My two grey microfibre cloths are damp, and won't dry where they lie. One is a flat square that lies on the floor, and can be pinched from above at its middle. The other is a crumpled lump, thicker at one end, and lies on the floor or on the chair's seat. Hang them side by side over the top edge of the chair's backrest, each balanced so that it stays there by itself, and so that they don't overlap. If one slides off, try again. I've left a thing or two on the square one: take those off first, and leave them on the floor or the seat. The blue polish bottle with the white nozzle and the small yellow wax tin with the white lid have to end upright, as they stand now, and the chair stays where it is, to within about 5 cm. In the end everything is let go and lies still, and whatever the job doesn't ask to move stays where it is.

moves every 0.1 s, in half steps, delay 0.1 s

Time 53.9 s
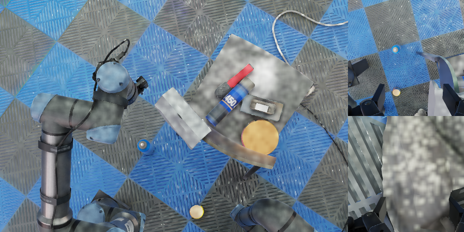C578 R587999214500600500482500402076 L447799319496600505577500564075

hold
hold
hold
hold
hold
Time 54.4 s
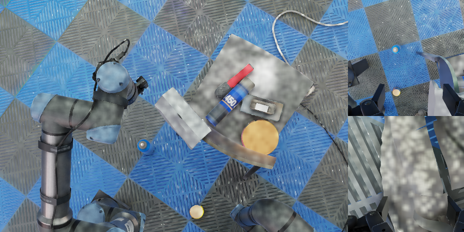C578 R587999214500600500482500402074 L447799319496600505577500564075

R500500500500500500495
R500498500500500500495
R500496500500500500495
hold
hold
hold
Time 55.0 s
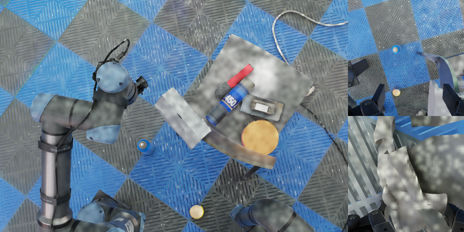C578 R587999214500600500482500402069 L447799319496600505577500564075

hold
hold
hold
hold
hold
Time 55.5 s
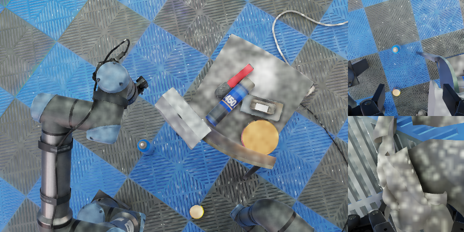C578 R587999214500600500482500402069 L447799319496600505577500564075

hold
hold
hold
hold
hold
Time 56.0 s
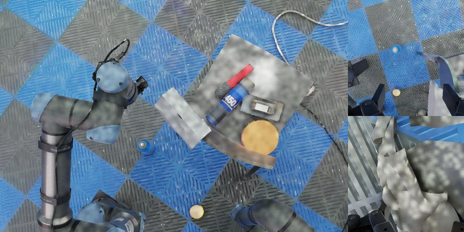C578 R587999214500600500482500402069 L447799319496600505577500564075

hold
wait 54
R500502500
R500504500
R500506500
R500508500
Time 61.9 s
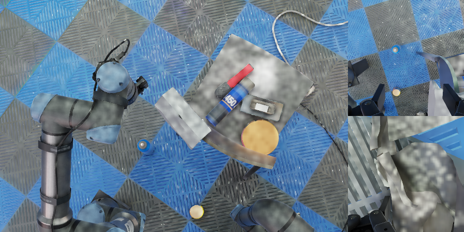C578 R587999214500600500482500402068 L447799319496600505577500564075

R500508500
R500500500
R500500500
hold
hold
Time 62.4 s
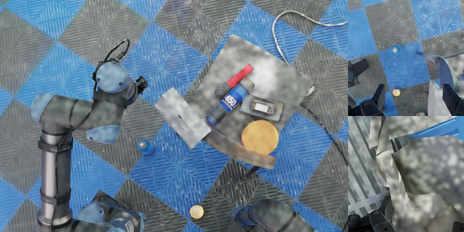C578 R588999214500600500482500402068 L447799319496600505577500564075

hold
hold
R500500500500500500495
R500498500500500500495
R500498500500500500495
hold
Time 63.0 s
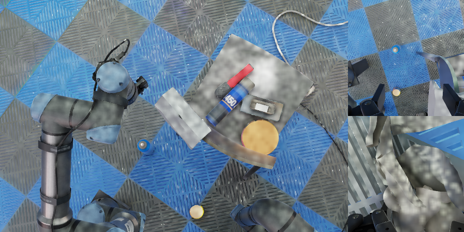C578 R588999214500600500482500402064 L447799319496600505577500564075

hold
hold
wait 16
R500498500500500500495
R500496500500500500495
R500498500500500500495
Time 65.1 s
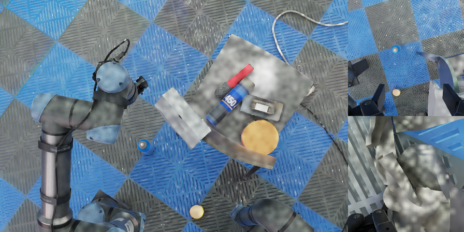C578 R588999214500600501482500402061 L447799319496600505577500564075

hold
hold
hold
hold
hold
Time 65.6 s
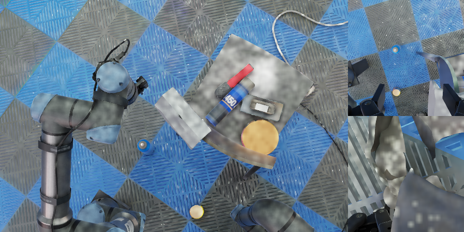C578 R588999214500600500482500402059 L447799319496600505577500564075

R500500500500500500495
R500498500500500500495
R500498500500500500495
hold
hold
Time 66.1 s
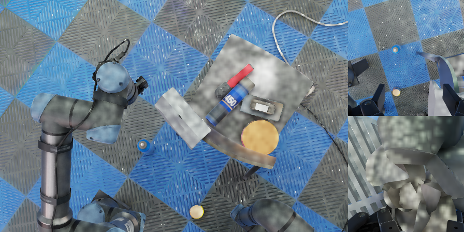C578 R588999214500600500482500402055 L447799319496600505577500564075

hold
hold
hold
hold
hold
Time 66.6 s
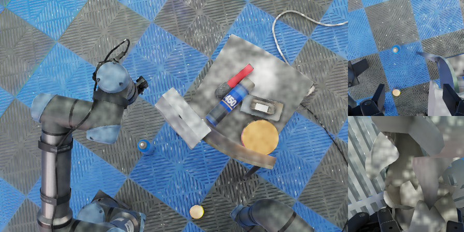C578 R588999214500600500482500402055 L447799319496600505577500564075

hold
hold
hold
hold
hold
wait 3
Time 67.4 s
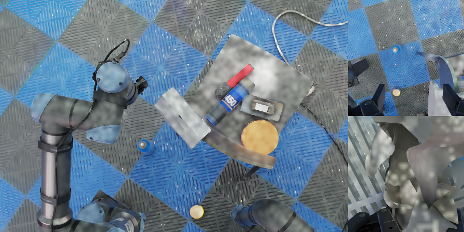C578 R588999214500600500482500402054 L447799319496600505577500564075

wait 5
R500500500500500500506
R500500500500500500506
R500500500500500500506
hold
hold
hold
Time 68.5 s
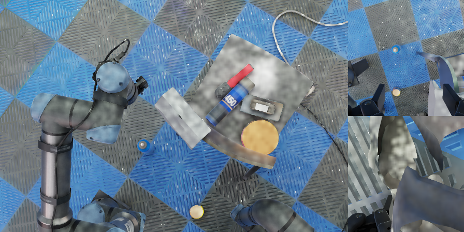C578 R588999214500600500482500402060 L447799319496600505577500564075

hold
hold
hold
hold
hold
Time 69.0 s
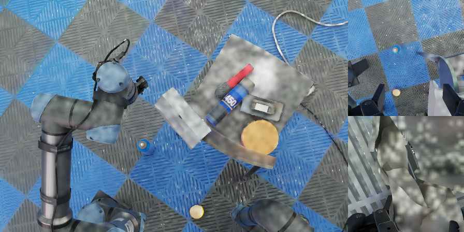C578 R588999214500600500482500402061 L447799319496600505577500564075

hold
hold
hold
hold
hold
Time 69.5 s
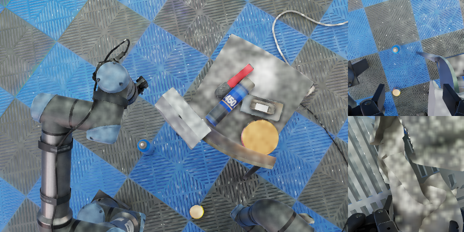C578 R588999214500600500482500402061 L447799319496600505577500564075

hold
hold
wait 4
R500486500
R500474500
R500462500
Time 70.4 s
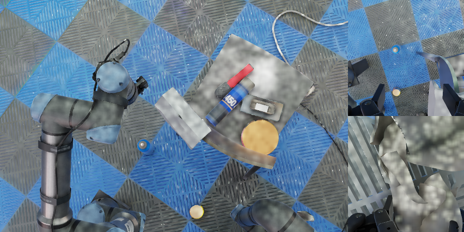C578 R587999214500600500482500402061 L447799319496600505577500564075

R500462500
R500462500
R500464500
R500478500
R500490500
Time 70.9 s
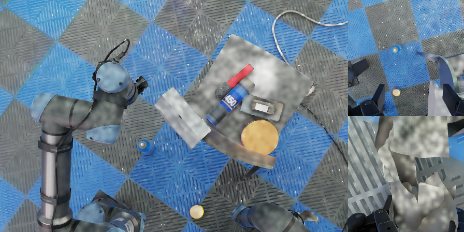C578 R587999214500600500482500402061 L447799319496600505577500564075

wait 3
R499488502500502500500
R496474502500506500500
R492442504500514500500
R486420505500518500500
R481382509500526500500
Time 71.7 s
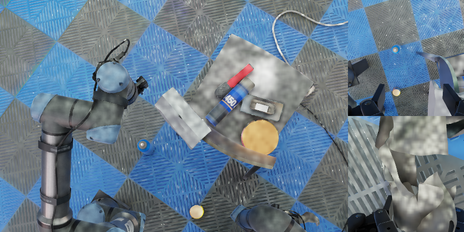C578 R586997214499600500477500403061 L447799319496600505577500564075

R477362511500530500500
R476344512500534500500
R475344511500534500500
R475342511501534498500
R475342511501534498500
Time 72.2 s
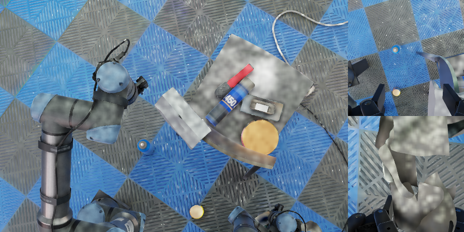C578 R581965216499600500453500411061 L447799319496600505577500564075

R475342511500534500500
R475342511500536500500
R475342511500536500500
R476342512501534498500
R476342512500534500500
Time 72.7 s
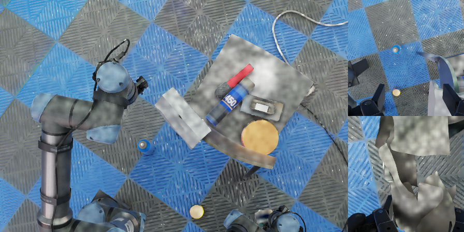C578 R576933217499600500433500426061 L447799319496600505577500564075

R476342512501534498500
R476342512500536500500
R475342511501534498500
R476340512500534500500
R475342511500534500500
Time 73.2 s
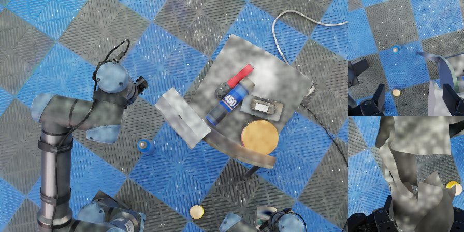C578 R570894220500600500414500449061 L447799319496600505577500564075

R473342513500536500500
R471342513501536498500
R464342516501534498500
R459344515500534500500
R449348520500536500500
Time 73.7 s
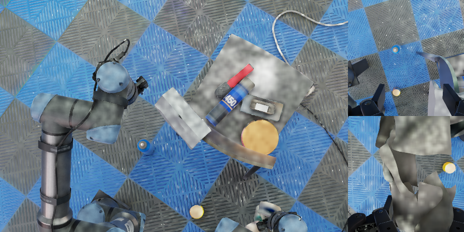C578 R563858222500600500403500475061 L447799319496600505577500564075

R445352522500536500500
R435356524500536500500
R431358527500534500500
R423362528500536500500
R419366530500534500500
